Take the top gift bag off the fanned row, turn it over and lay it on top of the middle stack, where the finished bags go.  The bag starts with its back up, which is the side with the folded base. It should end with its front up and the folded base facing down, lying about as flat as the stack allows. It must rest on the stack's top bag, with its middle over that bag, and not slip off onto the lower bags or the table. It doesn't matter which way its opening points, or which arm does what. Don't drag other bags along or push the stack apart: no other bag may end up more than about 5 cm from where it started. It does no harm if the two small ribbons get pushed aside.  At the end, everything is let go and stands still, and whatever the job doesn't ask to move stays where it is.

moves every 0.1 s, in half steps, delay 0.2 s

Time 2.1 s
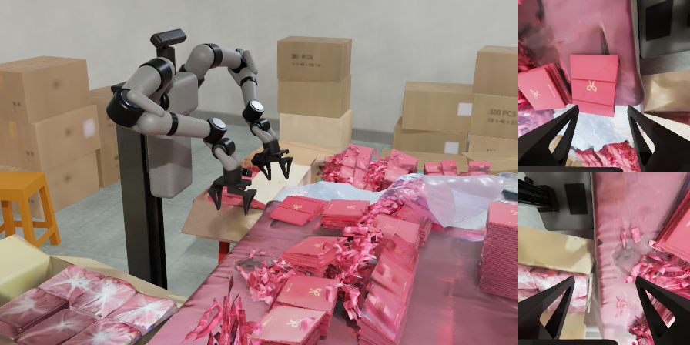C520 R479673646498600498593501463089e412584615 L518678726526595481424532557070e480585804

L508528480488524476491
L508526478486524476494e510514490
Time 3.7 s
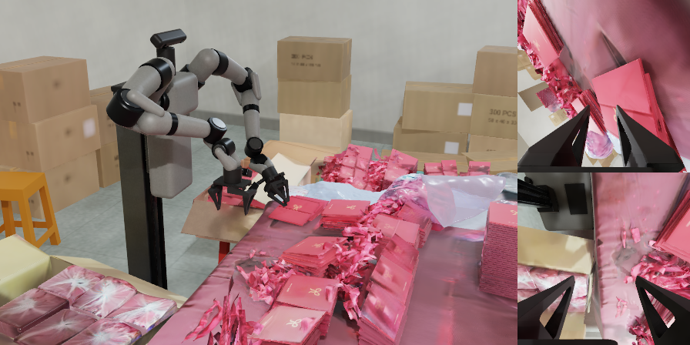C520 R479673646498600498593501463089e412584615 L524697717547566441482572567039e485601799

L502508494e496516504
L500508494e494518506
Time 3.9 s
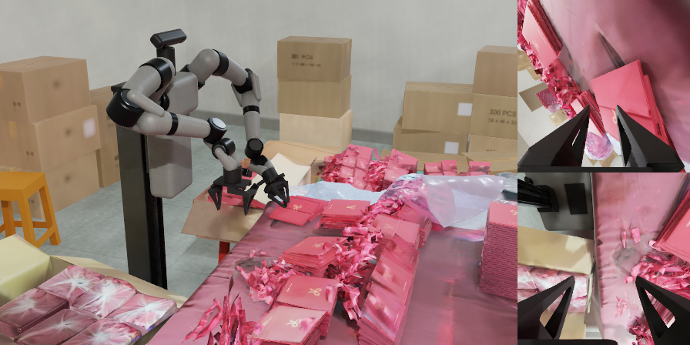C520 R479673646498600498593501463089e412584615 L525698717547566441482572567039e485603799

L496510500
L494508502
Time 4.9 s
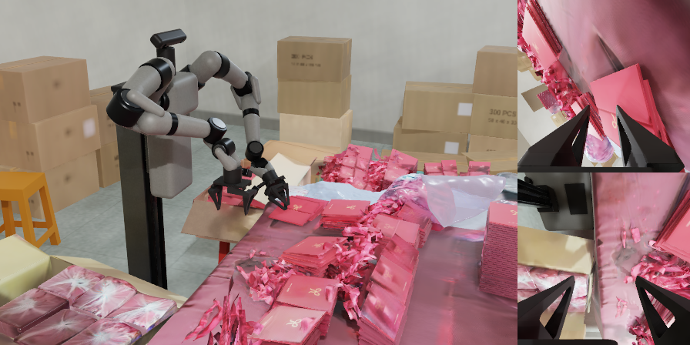C520 R479673646498600498593501463089e412584615 L525701717547566441484572567039e484605799

L498508504
L496512504
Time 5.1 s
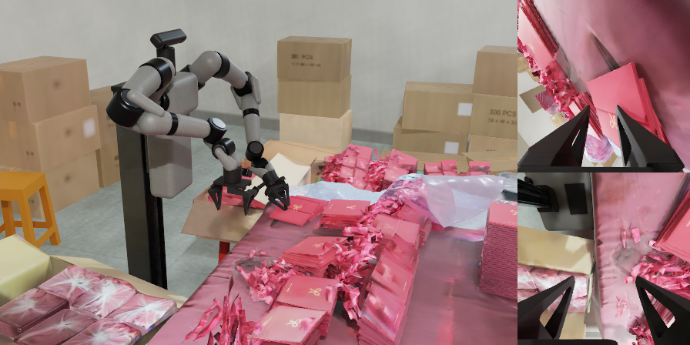C520 R479673646498600498593501463089e412584615 L525701717547566441484572568039e484605799

L496514504
L500500500
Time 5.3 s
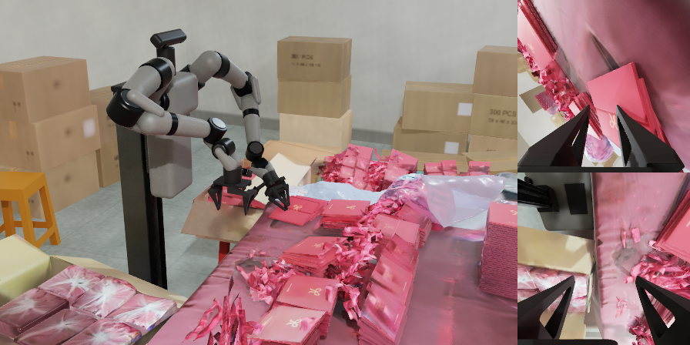C520 R479673646498600498593501463089e412584615 L525701717547566441484572568039e484605799

L500500500
hold
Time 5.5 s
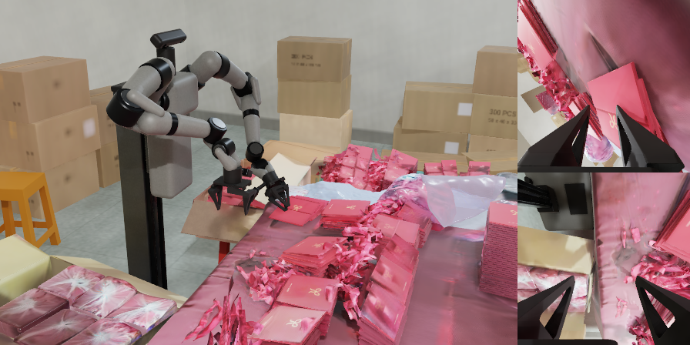C520 R479673646498600498593501463089e412584615 L525702717547566441485572568039e485606799

hold
L492500504
L484502508
L474504514
L470504522
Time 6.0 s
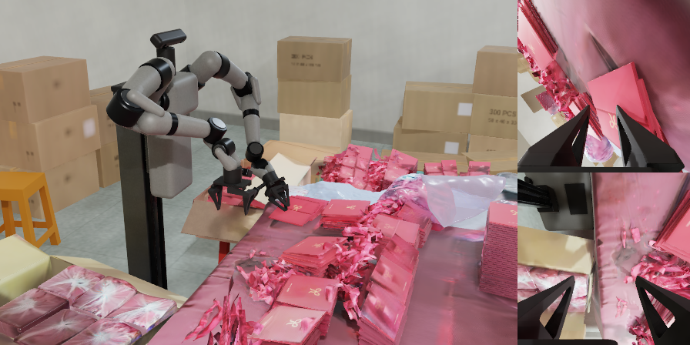C520 R479673646498600498593501463089e412584615 L525701717547566441484572568039e484605799

L468504524
L472506522
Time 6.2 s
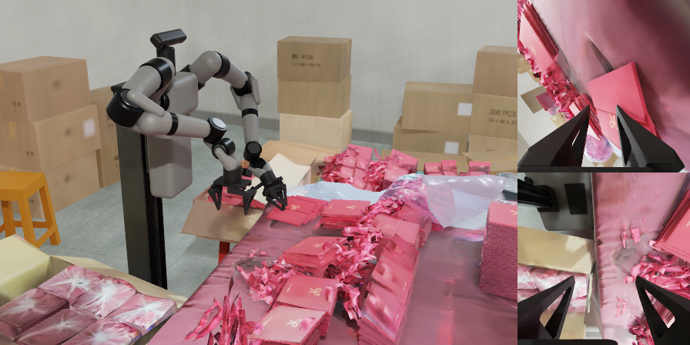C520 R479673646498600498593501463089e412584615 L521701719546566441484572568039e484605800

L482506516
L484504512e486506514
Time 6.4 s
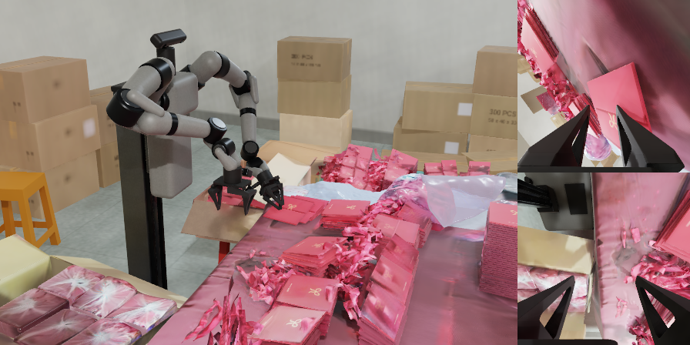C520 R479673646498600498593501463089e412584615 L519701720546566441484572568039e483604801

L482504514e486506514
L486508514
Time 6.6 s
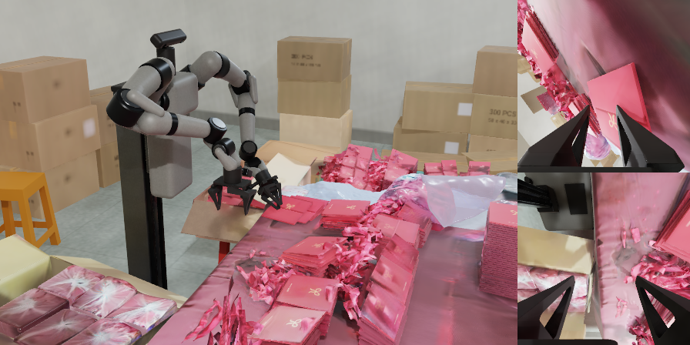C520 R479673646498600498593501463089e412584615 L518701721546566441485572568039e482604802

L490492506
L488478504
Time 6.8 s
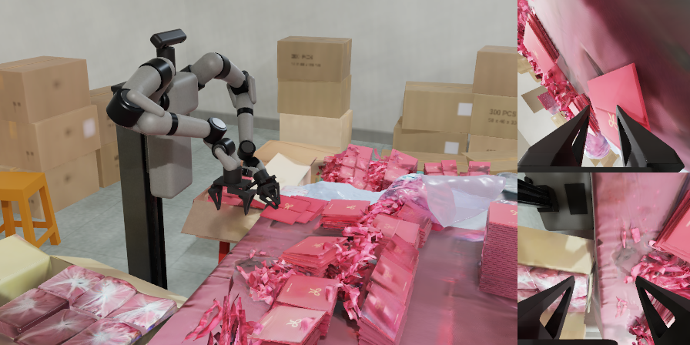C520 R479673646498600498593501463089e412584615 L517702722546566441484572568039e481604803

L492484506
L508488502
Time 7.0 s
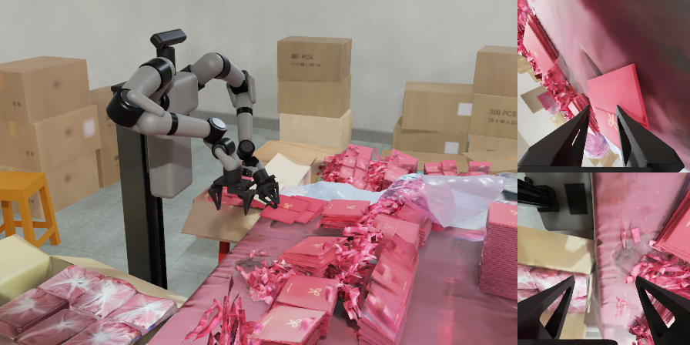C520 R479673646498600498593501463089e412584615 L514701723545567441483571568039e480603804

L508494502
L508496502
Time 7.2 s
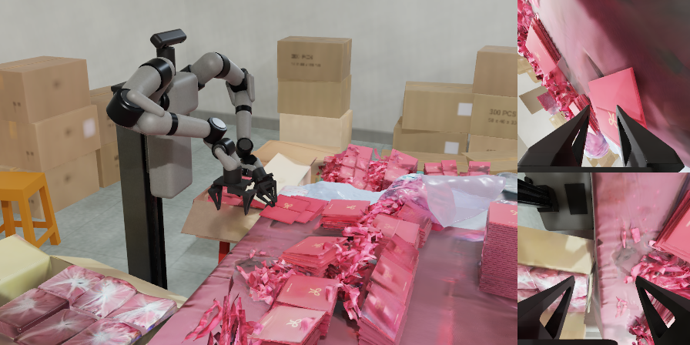C520 R479673646498600498593501463089e412584615 L514700722545567441483571568039e480602804

L508496502
L506496500
L504496500
hold
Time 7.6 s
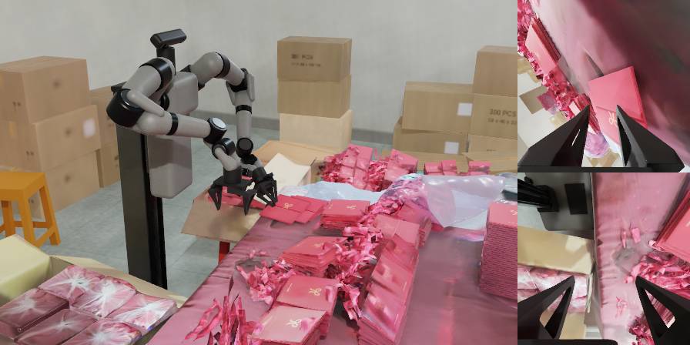C520 R479673646498600498593501463089e412584615 L514700723546567441483571568039e480602804

hold
hold
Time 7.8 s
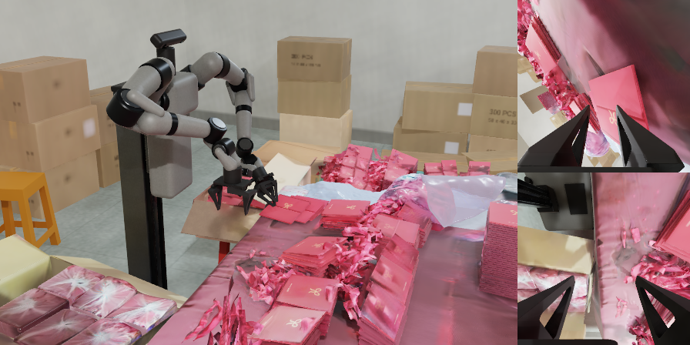C520 R479673646498600498593501463089e412584615 L515699723546567441484571568039e480602804

hold
L490496524496502496500
L481492548492502494500
L469496564490502496500
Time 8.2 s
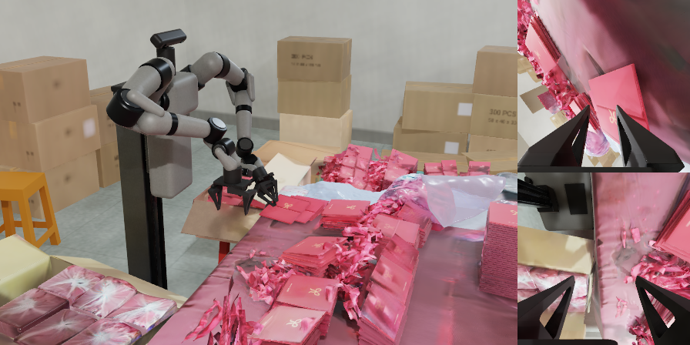C520 R479673646498600498593501463089e412584615 L515698724547565440485573567039e479601805

L461500567490502498500
L473502544494502500500
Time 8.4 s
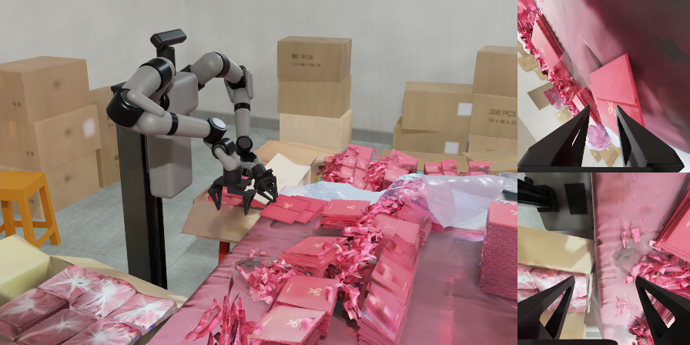C520 R479673646498600498593501463089e412584615 L513697730548561438488575565039e477599807

L486516534494500500500
L492524532492502498500e484526516
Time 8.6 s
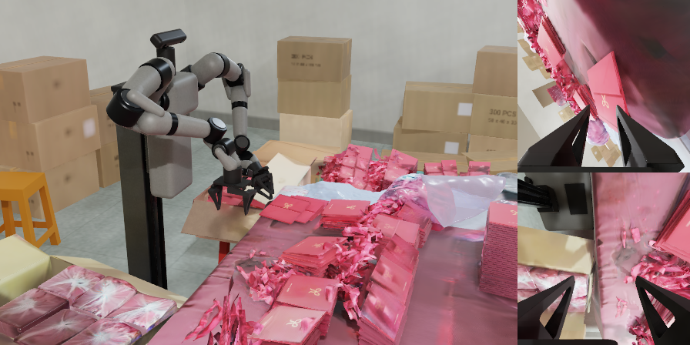C520 R479673646498600498593501463089e412584615 L511697736549560437488576564039e476597808

L496536524e482538516
L492540514496500504500
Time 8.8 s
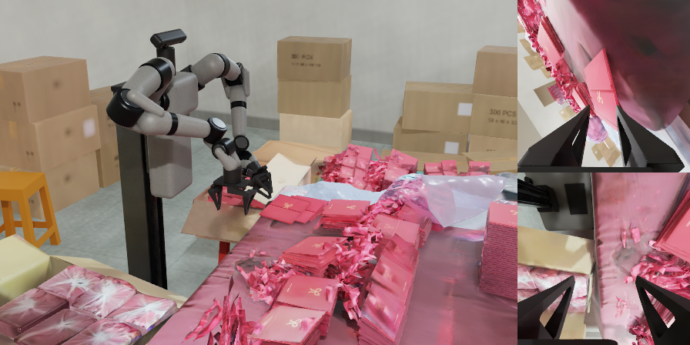C520 R479673646498600498593501463089e412584615 L511698738549558435490578562039e475598809

L494530496496500506500
L514514484
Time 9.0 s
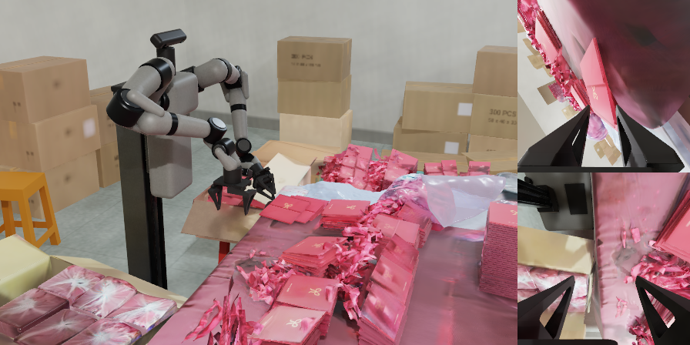C520 R479673646498600498593501463089e412584615 L512702740550557435490579561039e473602811

L524500472
L524498468
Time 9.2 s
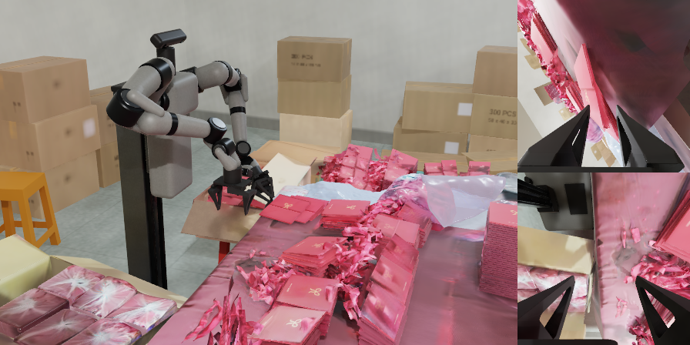C520 R479673646498600498593501463089e412584615 L513704741549558435490578561039e473604810

L516498482498500502461
L506500490498500502461e496508504
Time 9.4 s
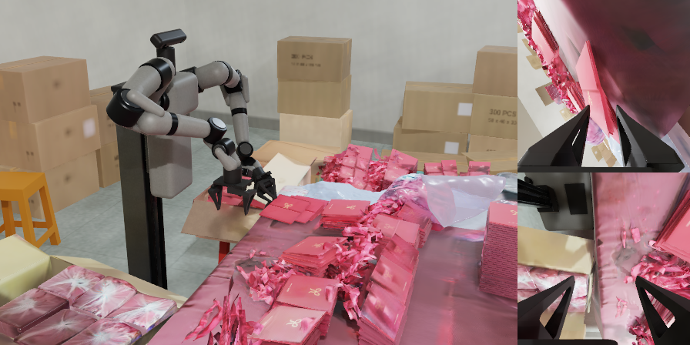C520 R479673646498600498593501463089e412584615 L515704739549557434490579561039e474605810

L498502494498500502477e494508506
L488508500500500504485
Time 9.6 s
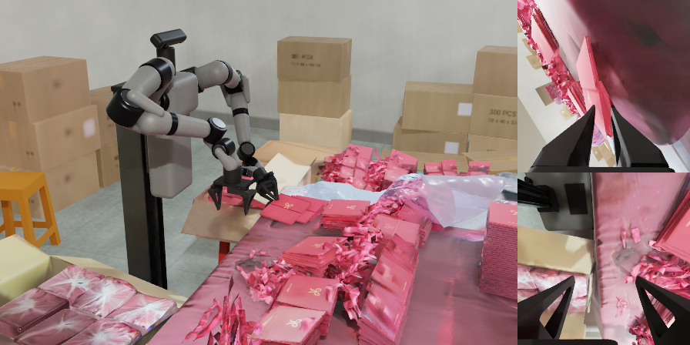C520 R479673646498600498593501463089e412584615 L518702736550556434491580560016e474606810

L484514506502500504487
L486514506502500504488
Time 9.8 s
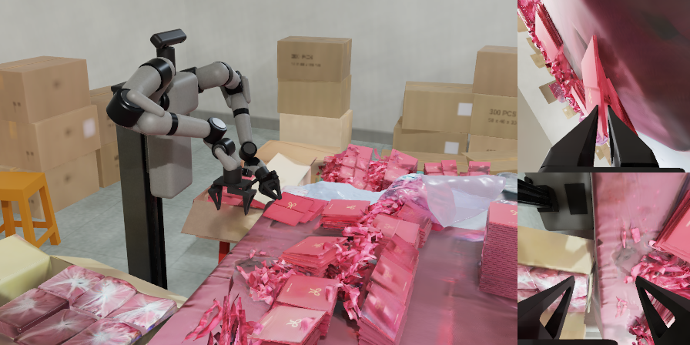C520 R479673646498600498593501463089e412584615 L519701735550555433491580559013e474606810

L488512506502500504488
L488512506
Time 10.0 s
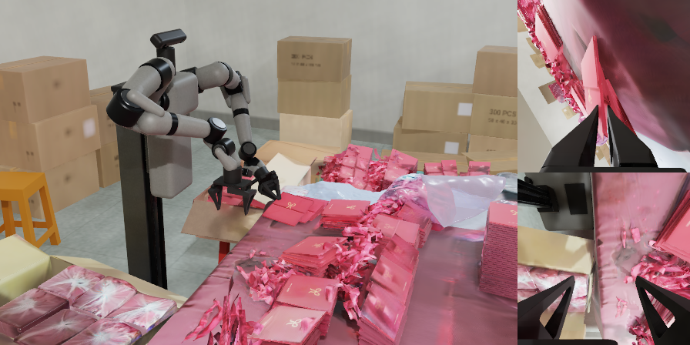C520 R479673646498600498593501463089e412584615 L519702735550555433491580559012e474606810

L490496500
L490482496
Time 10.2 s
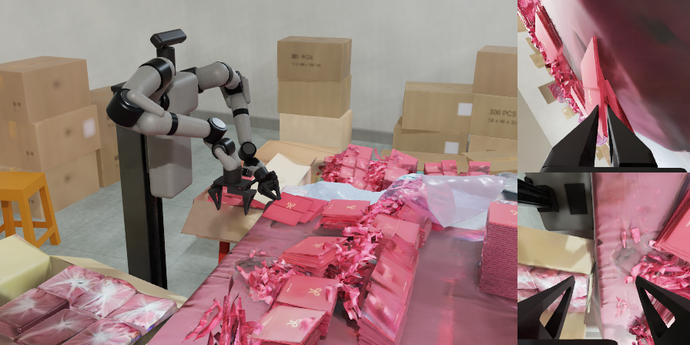C520 R479673646498600498593501463089e412584615 L518702735550555433491580559012e474606810

L494448488
L502420482500498502490
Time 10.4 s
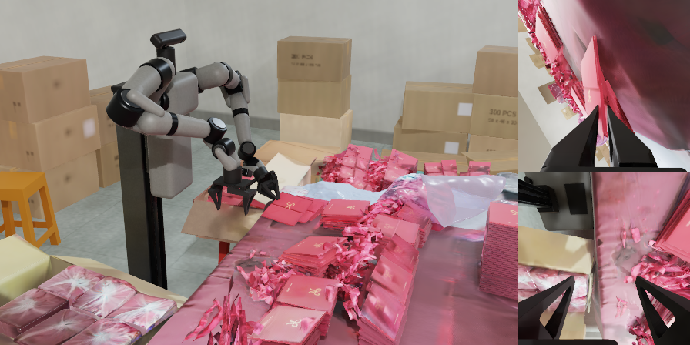C520 R479673646498600498593501463089e412584615 L517701735549556433490580559012e474605811

L518394482494494504490
L528386488490490508491
